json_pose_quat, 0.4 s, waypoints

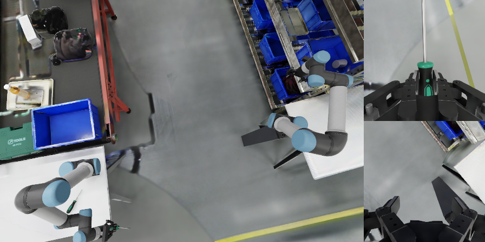R 324 -848 432, 0 -2 -100, -64 -76 2, 85. L -471 635 168, -18 -41 -89, -98 18 11, 23. Camera -89 52 1650, 21 -4 -98, -19 -98 0
{"right": {"position": [0.324, -0.848, 0.432], "rotation": [0.010, 0.939, -0.343, 0.004], "gripper": 0.085}, "left": {"position": [-0.471, 0.635, 0.168], "rotation": [0.207, 0.632, -0.740, 0.103], "gripper": 0.023}}

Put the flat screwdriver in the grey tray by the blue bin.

{"left": {"position": [-0.436, 0.463, 0.188], "rotation": [0.262, 0.826, -0.485, 0.116], "gripper": 0.000}}
